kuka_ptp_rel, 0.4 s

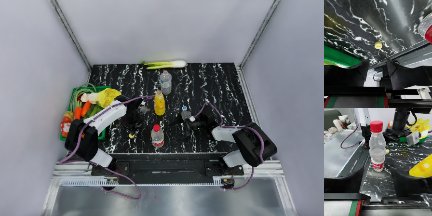R joints 29 82 21 49 -72 -10, 162 -31 133, -21 98 -7, 98 20 -2, 88. L joints -29 87 61 -63 0 14, 197 207 85, 2 0 -100, -68 -73 -1, 56. Camera -176 9 958, 51 2 -86, 0 -100 -2

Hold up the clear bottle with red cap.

R: PTP_REL {A1 7.67, A2 11.85, A3 -0.09, A4 16.05, A5 7.39, A6 4.00}
R: GRIP(87.6)
L: PTP_REL {A1 -1.40, A2 -2.04, A3 2.82, A4 -2.49, A5 -0.59, A6 4.97}
L: GRIP(56.4)
